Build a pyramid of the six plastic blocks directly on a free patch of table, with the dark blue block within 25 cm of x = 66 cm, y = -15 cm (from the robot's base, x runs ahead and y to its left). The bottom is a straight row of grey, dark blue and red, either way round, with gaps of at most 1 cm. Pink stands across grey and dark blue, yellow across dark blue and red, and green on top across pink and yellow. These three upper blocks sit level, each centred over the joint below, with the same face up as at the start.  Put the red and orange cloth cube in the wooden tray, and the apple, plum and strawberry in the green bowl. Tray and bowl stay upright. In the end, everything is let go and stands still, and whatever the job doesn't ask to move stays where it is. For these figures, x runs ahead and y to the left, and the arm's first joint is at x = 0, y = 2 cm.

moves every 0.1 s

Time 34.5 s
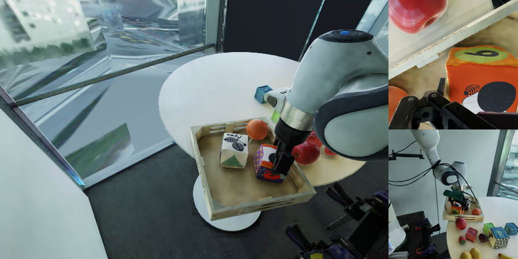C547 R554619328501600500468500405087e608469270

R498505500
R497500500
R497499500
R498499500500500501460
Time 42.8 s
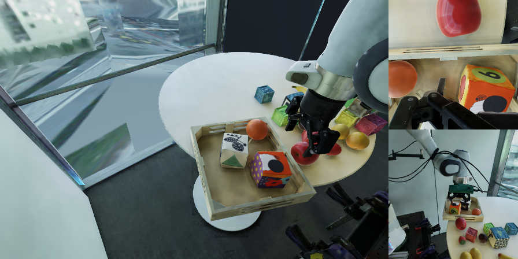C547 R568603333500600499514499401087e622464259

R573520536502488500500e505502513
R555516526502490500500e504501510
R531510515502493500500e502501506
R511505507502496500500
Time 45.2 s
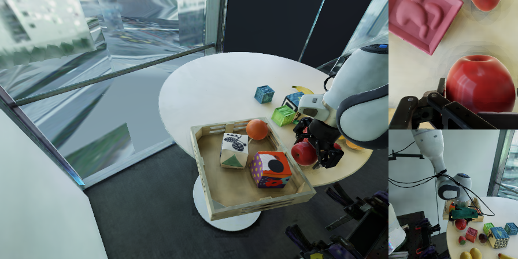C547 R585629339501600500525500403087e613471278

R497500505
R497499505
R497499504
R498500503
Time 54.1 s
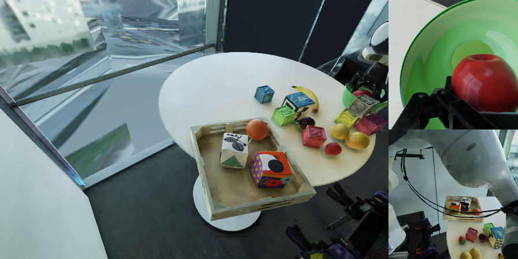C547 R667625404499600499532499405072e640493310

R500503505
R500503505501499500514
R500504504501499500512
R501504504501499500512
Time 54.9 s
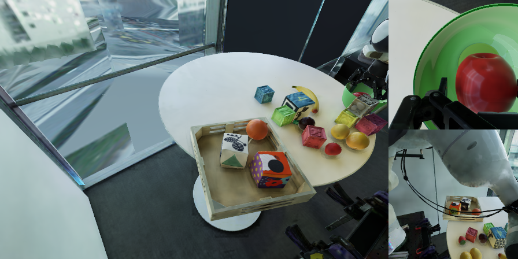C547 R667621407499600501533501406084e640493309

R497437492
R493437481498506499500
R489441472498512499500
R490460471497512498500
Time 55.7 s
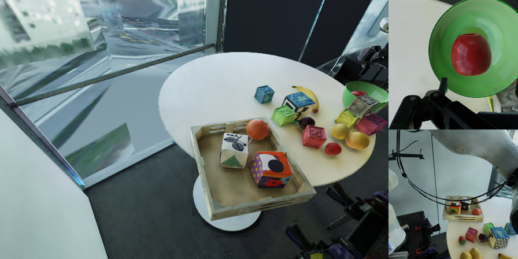C547 R664602405497600502525503403084e639483300

R501497485497503497500
R499495488498502497500
R499494491
R499495494
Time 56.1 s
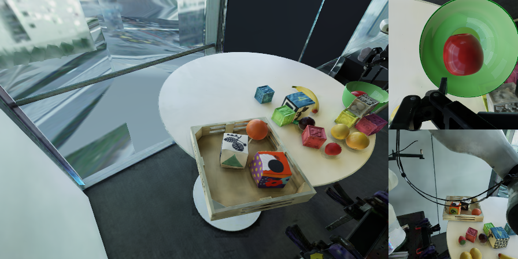C547 R664601402500600500523500403084e637482299

R500497497
hold
R501502501
R501502502
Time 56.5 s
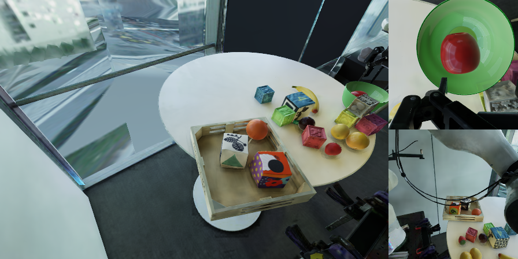C547 R664600401500600500522500403084e637481298

R500502502
R500502503
R500502503
R500502503
R500502503
R500502503
R500502503
R500502503e501502503
R500501502500502500500e501502502
R500500502500504500500e501501501
R499499502500507500500e500501501
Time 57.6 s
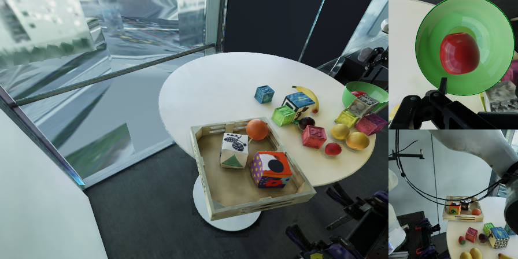C547 R664601401500600500521500402084e637481298

R499499501500510500500e500500500
R498499499500513500500e499499499
R497499498500515500500e499498498
R496499497500518500500e498497497
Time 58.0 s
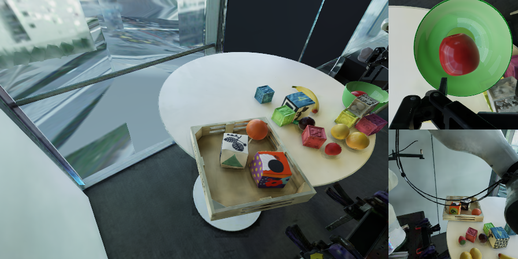C547 R664601401500600500509500400084e637481298

R495498495500520500500e498497496
R495498494500522500500e497496495
R494498492500524500500e497495493
R494497490500526499500e496493492
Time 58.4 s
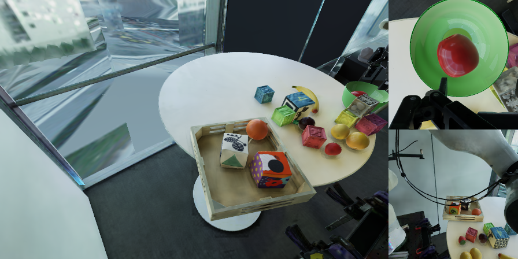C547 R663601400500600499487499401084e637481298

R494497489500528499500e496492490
R494496488500529499500e495491489
R495494487501531499500e495490487
R495493486501532499500e495489486
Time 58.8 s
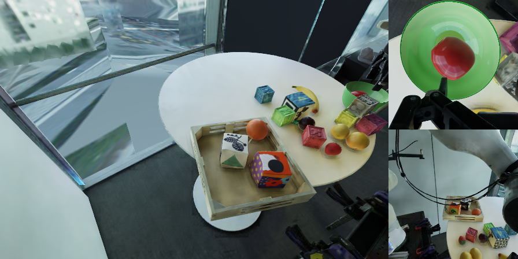C547 R661601399500600498458498409084e636481298

R495493485501533499500e495488484
R494493484501534499500e495488484
R494493484502535499500e495488484
R494493484502536499500e495488483
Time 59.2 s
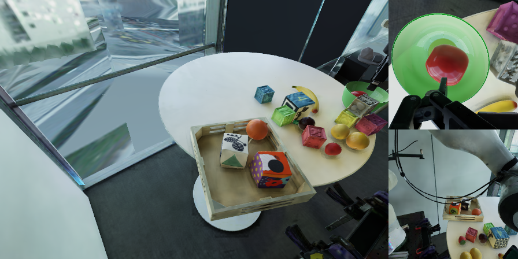C547 R659601397501600498430499429084e635479296

R494493484502537499500e495488483
R494493484501538499500e496488483
R494493484501538499500e496488483
R494494484501538499500e496489483
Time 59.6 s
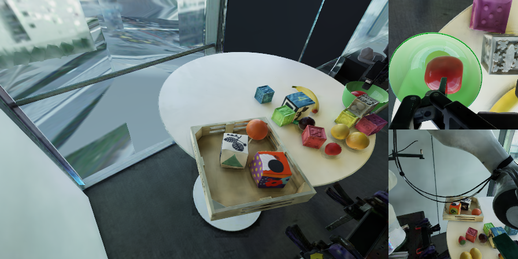C547 R657600395501600497408499460084e634478294

R495494484502537499500e496489483
R495494484502537498500e496489483
R495494484502537499500e496489483
R494494484501537499500e496489483
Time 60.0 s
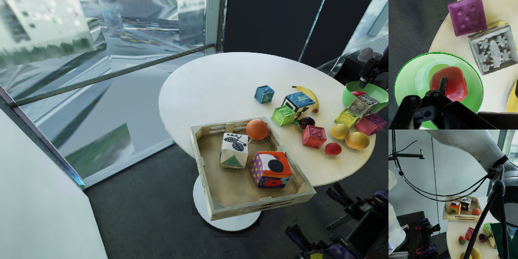C547 R656600393501600498400501497084e633476292

R495494484501537499500e497489483
R495494484502536499500e497489483
R495494484502535499500e497489483
R495495484502534499500e497490483
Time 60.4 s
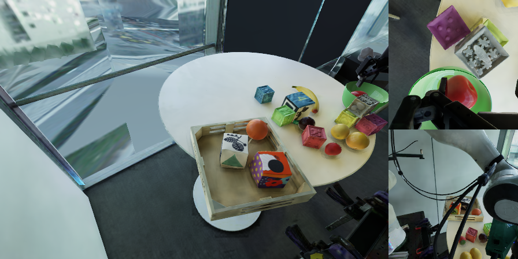C547 R654600391501600498405502533084e633475290

R495495484502533500500e498490483
R496495484501532500500e498490484
R497495484501530500500e498491484
R497495485501529500500e498491484
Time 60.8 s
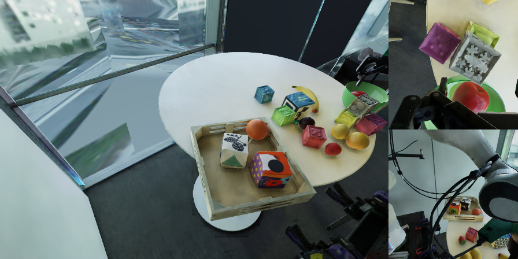C547 R653600389501600498420502561084e632474289

R496495486502528500500e498491484
R496495486502526500500e499491484
R496495486502524500500e499492484
R497495486501522500500e499492485
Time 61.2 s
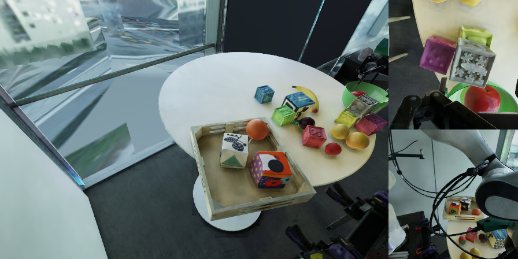C547 R652600388500600499439501579084e632473287

R497495487501520500500e499492486
R498495487501517500500e499493486
R498495488501515500500e500493487
R498496488501512500500e500493487
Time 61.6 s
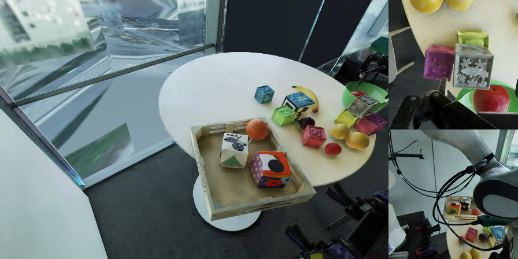C547 R651600387500600498453501588084e631473286

R499496489501510500500e500494488
R499496490501507500500e500494489
R499496491501504500500e500494489
R499495491
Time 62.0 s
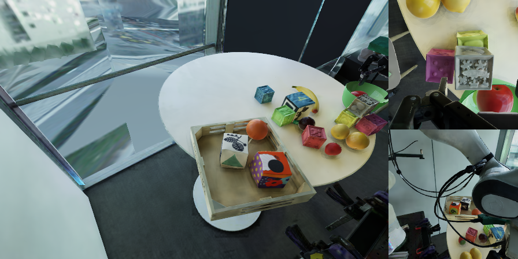C547 R651600386500600499458501591084e631472286

R499495491
R499495492
R499496492
R500497494
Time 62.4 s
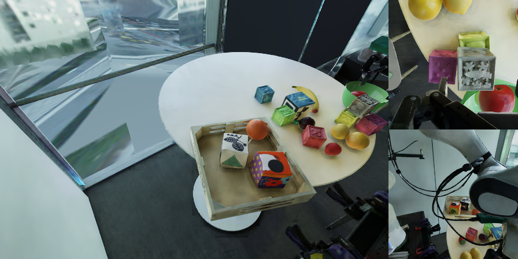C547 R651599385500600499459501591084e631472284

R500498497
hold
hold
R500502502
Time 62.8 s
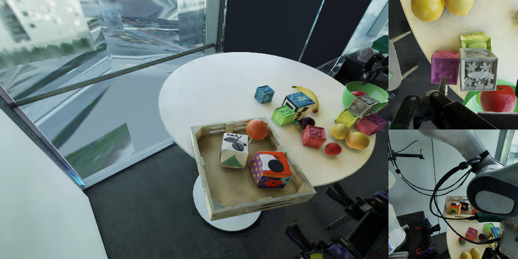C547 R651598384500600500459500591084e632471283

R500502502
R501502502
R501502502
R501502502
R501502502
R501502502
R501502502
R501501502
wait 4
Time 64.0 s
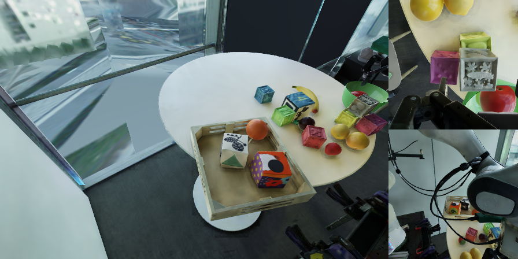C547 R651599384500600500459500591084e632471283

hold
hold
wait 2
R500513500500501500500
R500525502
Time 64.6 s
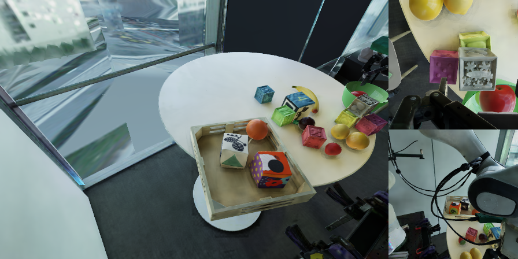C547 R651599385501600499459501591084e631472284

R500539503
R499549502
R498539501
R496528501
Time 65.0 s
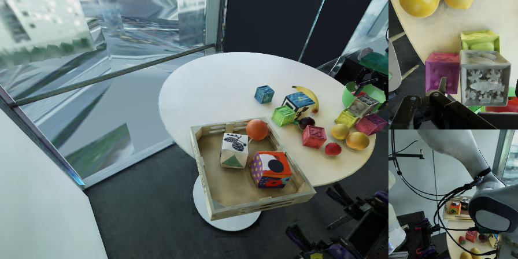C547 R652611385502600498460502592084e630476291

R495516501
R495506502
R495501502502500503500
R495499502502500503500
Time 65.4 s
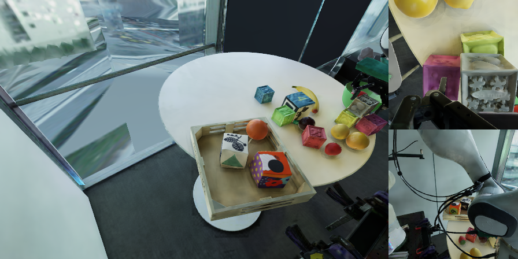C547 R652614385503600498461502592084e630477293

R495499501
R495499501501500502460
R496500501501499502460
R496499500501499502460
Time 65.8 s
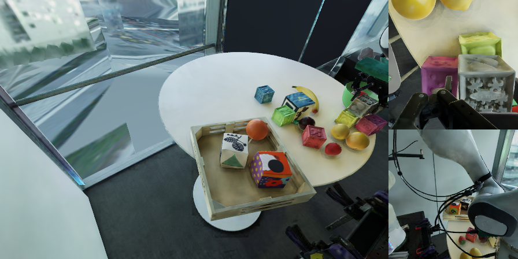C547 R651614385502600499461502592068e630477293

R498499500501499502460
R500499499500499501460
R501499499500499501460
R500493498500500500460
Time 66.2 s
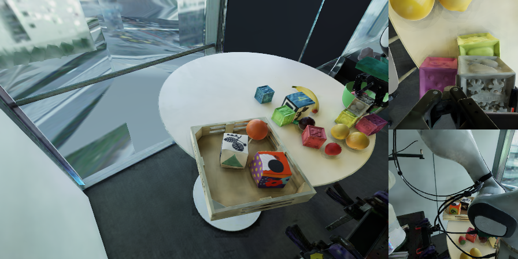C547 R651614386501600500460501592050e630477293

R500485498500500500460
R498470499500500500460
R496457499
R489448503499502500490
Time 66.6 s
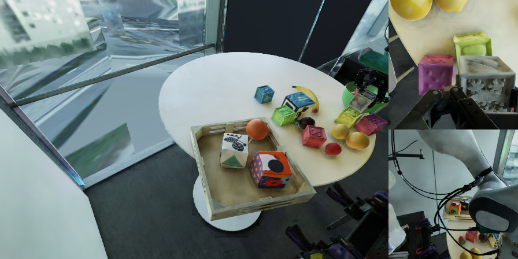C547 R650608387499600501460499592050e631475290

R483445506498505499490
R486460504498505498490
R490476500498504498490
R496491496497503497490
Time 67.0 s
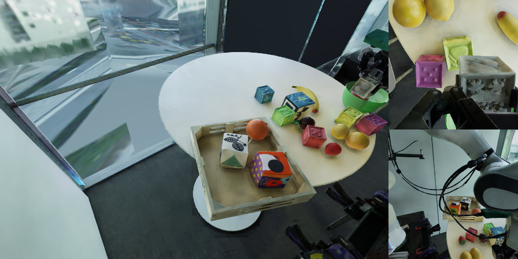C547 R646596390498600502462497592050e631472285

R501499494497503497490
R502500495497503497490
R502500495497503497490
R501499497498502498490
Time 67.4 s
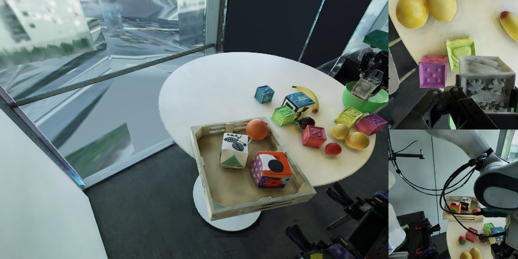C547 R646596388499600501463499593050e631472284

hold
hold
hold
hold
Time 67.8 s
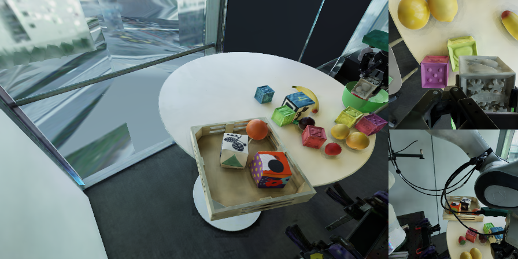C547 R646596388500600500464500593050e630472284

hold
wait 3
R497501504e499502503
R489500515500500499490e496506511
R477501530e491512521
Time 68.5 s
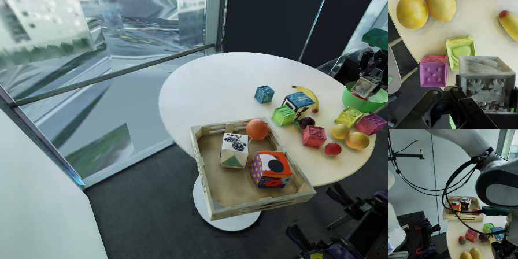C547 R645595390500600500464500593050e629472285

R462503548500501498490e485521534
R445507562e480531546
R431513571e475540554
R420519573499501498490e472549558
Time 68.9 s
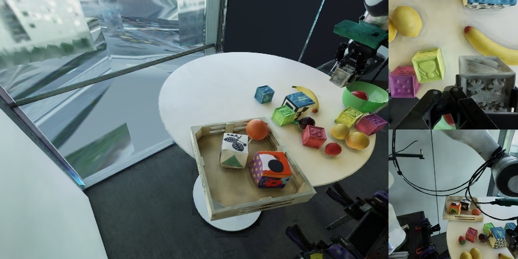C547 R629594405502600501464500593050e624478294

R414524570499502499490e471555558
R412527563e472558554
R417527554499503501490e474559548
R426526545499503502490e477555541
